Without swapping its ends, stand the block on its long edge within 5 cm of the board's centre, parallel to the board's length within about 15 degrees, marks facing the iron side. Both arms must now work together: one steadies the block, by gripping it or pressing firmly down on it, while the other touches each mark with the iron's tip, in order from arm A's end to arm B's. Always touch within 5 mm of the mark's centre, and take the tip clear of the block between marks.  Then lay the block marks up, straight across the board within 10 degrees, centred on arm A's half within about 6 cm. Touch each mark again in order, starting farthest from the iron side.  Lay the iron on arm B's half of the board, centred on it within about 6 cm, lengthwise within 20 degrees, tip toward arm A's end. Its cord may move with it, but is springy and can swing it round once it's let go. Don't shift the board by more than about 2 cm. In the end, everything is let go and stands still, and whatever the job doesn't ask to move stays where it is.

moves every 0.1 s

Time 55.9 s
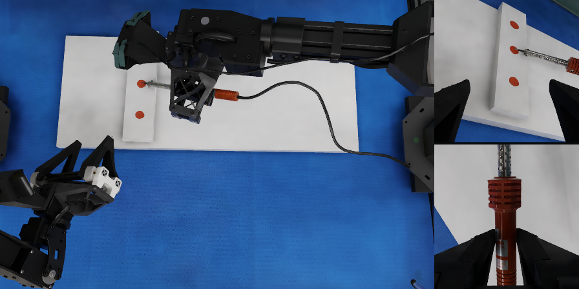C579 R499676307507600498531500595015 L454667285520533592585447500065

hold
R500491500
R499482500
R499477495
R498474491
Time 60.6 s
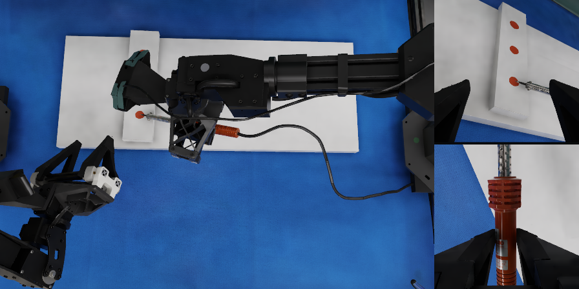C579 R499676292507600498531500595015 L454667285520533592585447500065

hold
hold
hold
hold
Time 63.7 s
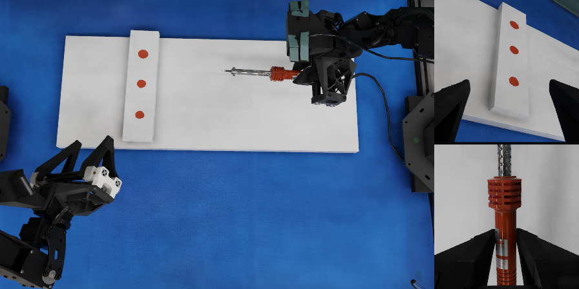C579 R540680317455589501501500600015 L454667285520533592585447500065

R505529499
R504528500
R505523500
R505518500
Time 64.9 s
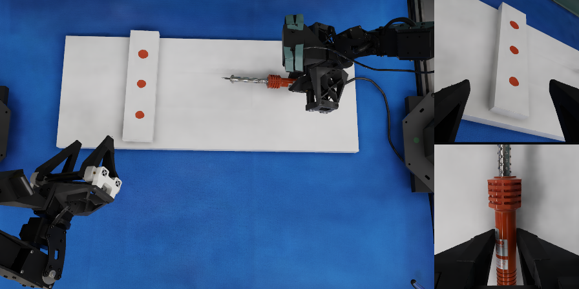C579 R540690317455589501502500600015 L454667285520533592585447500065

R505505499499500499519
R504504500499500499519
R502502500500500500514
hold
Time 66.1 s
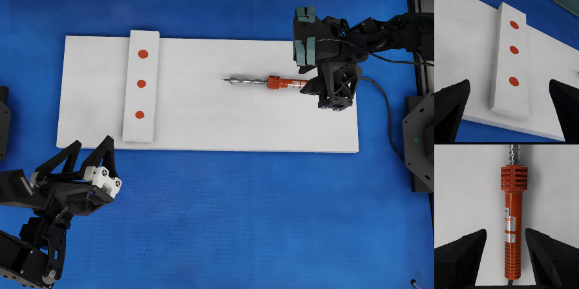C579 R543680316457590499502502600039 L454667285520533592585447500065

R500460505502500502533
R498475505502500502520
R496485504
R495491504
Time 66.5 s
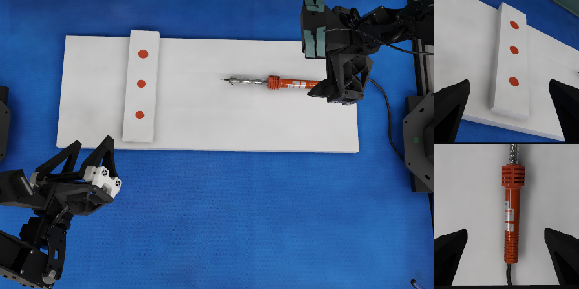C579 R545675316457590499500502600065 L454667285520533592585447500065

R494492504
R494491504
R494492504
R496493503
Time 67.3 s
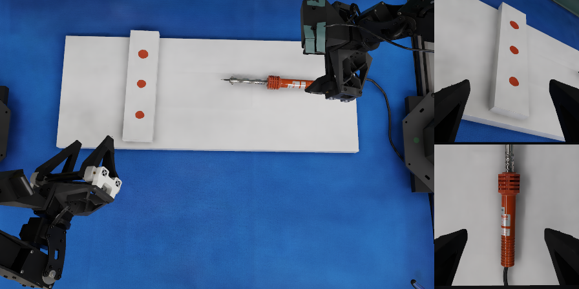C579 R543672317455589500501501600065 L454667285520533592585447500065

hold
hold
hold
hold
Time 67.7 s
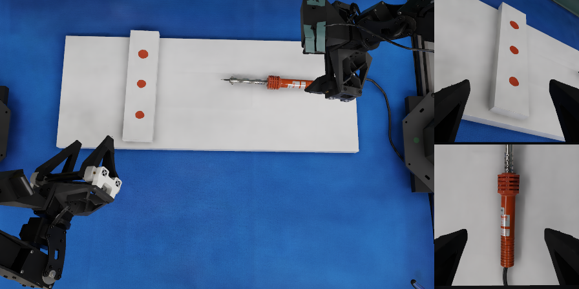C579 R543672317455589500501501600065 L454667285520533592585447500065

hold
hold
hold
hold
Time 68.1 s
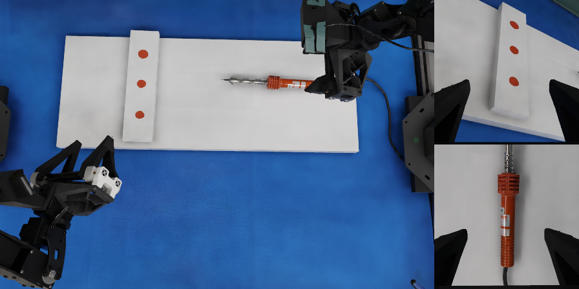C579 R543672317455589500501501600065 L454667285520533592585447500065

hold
hold
hold
hold
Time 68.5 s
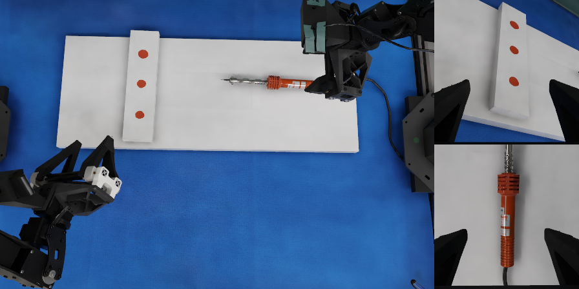C579 R543672317455589500501500600065 L454667285520533592585447500065

done
